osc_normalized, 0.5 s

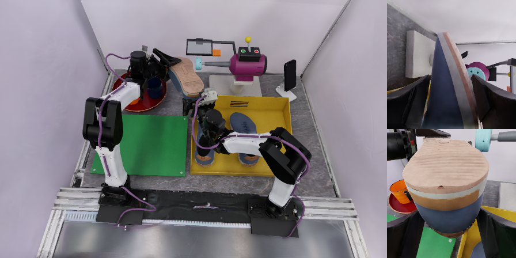R 382 52 215, 91 40 7, 40 -90 -14, 75. L 539 142 239, 80 -56 -21, 4 -30 95, 65. Camera -165 19 903, 50 2 -86, 7 -100 2

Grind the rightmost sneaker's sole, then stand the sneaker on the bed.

[0.045, 0.017, -0.009, 0.000, 0.000, 0.000, -0.68, 0.039, 0.019, -0.010, 0.000, 0.000, 0.000, 0.20]
